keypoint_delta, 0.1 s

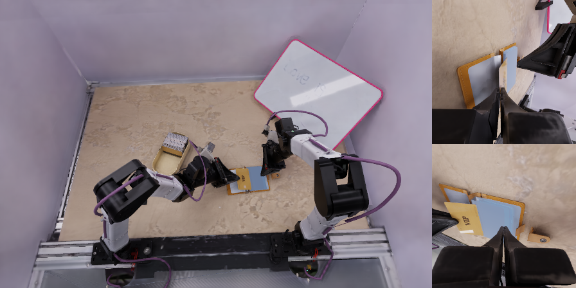R 167 909 357, -39 92 7, 92 38 9, 0. L 60 904 335, 78 46 42, 49 -87 3, 3. Camera 938, -1 88 47, 100 2 0

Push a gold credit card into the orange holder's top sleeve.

R500502499501500498501500498 L500507502498502500503494500
